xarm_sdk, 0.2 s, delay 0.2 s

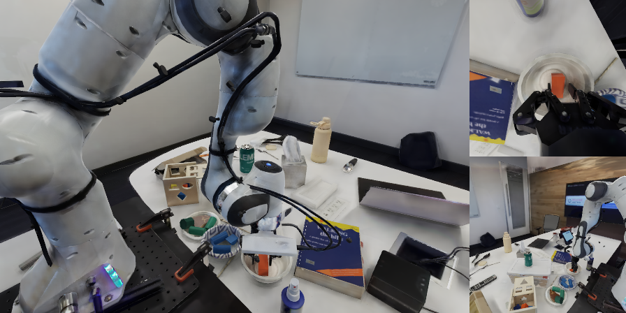R 373 -160 36, 0 2 -100, -65 76 2, 48. Camera -20 -459 646, 62 64 -45, 71 -70 -2
arm.set_servo_cartesian([372.7, -160.2, 35.8, 179.1, 0.9, -139.8])
arm.set_gripper_position(467)

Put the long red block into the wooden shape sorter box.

arm.set_servo_cartesian([372.6, -164.8, 23.4, 179.6, 0.2, -139.5])
